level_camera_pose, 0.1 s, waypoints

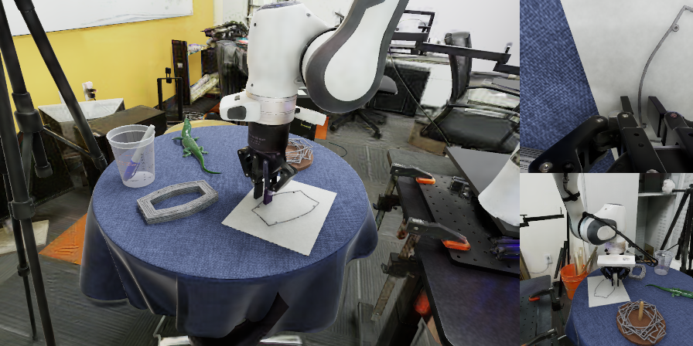R 28 361 512, 0 100 0, 74 0 -67, 23. Camera 378, 3 52 86, 100 -6 0
R507590378500600500574500433023

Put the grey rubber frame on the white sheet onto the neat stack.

R508586377500600500574500433023
